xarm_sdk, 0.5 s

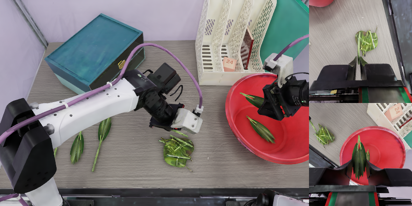R 279 -315 198, 46 41 -79, 67 -74 0, 42. L 244 -35 113, -17 -53 -83, -91 40 -7, 7. Camera -7 4 707, 50 2 -86, 1 -100 -2
right.set_servo_cartesian([278.8, -315.4, 198.1, 179.7, -38.0, 42.3])
right.set_gripper_position(413)
left.set_servo_cartesian([243.9, -35.4, 112.9, -175.3, -33.8, -116.3])
left.set_gripper_position(66)

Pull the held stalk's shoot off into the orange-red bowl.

right.set_servo_cartesian([276.1, -365.3, 158.0, 180.7, -33.4, 34.7])
right.set_gripper_position(350)
left.set_servo_cartesian([228.1, -48.8, 86.3, -180.5, -34.4, -118.7])
left.set_gripper_position(24)
